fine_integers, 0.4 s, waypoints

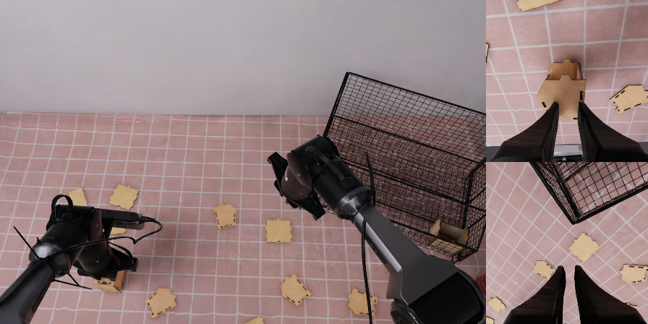R 363 -87 154, 15 9 -98, -77 -62 -17, 11. L 226 275 74, -13 5 -99, -11 -99 -3, 20. Camera 18 8 939, 47 0 -88, 0 -100 1
36278,-8745,15361,-26963,12996,-1464,1143,22649,27498,7402,-30918,1657,2077,1996

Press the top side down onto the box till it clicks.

36278,-8745,15360,-26954,13007,-1451,1123,24480,27637,4830,-31080,1812,1315,1906
